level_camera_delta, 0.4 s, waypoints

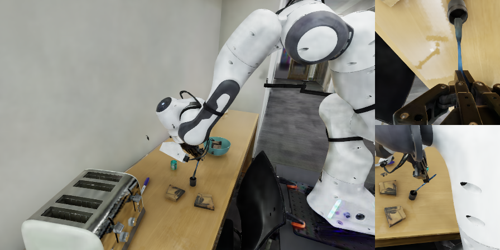R 58 472 789, 40 84 37, -70 2 71, 7. Camera 607, 1 37 93, 100 -2 0

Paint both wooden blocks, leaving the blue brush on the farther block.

R495498457483490511494
